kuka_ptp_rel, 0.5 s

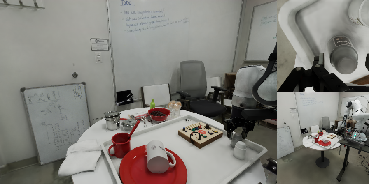R joints -41 43 6 -134 -47 174 38, 402 -198 53, 0 1 -100, 46 89 1, 60. Camera 127 485 445, 85 -46 -26, -48 -87 -3

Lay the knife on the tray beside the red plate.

PTP_REL {A1 -2.52, A2 -6.42, A3 8.12, A4 -1.12, A5 7.49, A6 -6.75, A7 2.33}
GRIP(59.8)
